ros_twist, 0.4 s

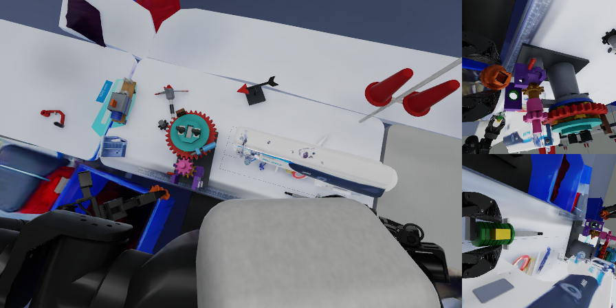R 220 -271 27, 16 87 -47, 96 -3 27, 38. L 116 289 113, 53 -66 -53, 15 -54 83, 40. Camera 149 58 863, 20 5 -98, 24 -97 0

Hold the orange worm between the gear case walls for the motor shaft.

right_twist: {linear: {x: 0.000, y: 0.000, z: 0.000}, angular: {x: 0.00, y: 0.00, z: 0.00}}
right_gripper: {position: 0.024}
left_twist: {linear: {x: -0.025, y: -0.052, z: 0.041}, angular: {x: -0.29, y: 0.08, z: 0.11}}
left_gripper: {position: 0.027}
